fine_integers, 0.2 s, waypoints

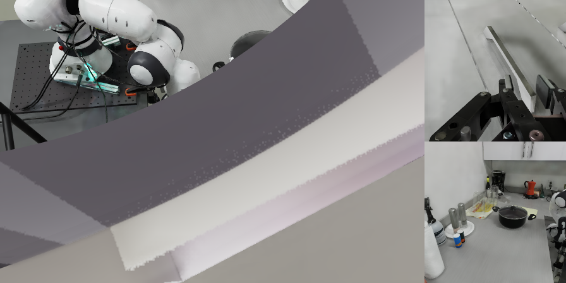R 187 -457 -254, -59 -69 -42, 29 30 -91, 33. Camera 366 -777 1100, 4 38 -92, 100 -9 0
18748,-45700,-25401,-8510,-22228,14400,3332

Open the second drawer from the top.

18886,-45551,-25290,-8359,-22232,14352,3382
